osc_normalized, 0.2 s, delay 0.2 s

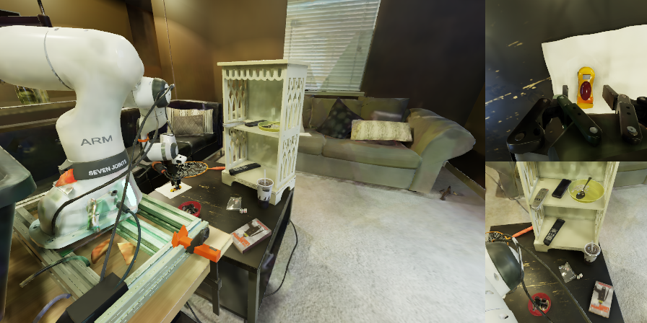R 505 387 33, 0 -1 -100, 30 95 -1, 55. Camera -204 -507 674, 79 45 -41, 49 -87 0

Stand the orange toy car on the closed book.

[0.000, -0.003, -0.030, 0.000, 0.000, 0.000, -0.28]
